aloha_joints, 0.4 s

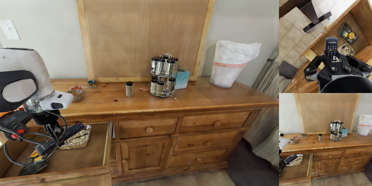R joints 7 5 -6 -160 0 164 30, 377 5 -28, 0 1 -100, 48 88 1, 45. Camera 98 -328 369, 88 5 -48, 8 -100 5
[0.124, 0.086, -0.112, -2.792, -0.003, 2.870, 0.529, 0.51]

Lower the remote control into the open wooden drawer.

[0.061, 0.348, -0.072, -2.674, 0.072, 3.014, 0.433, 0.05]
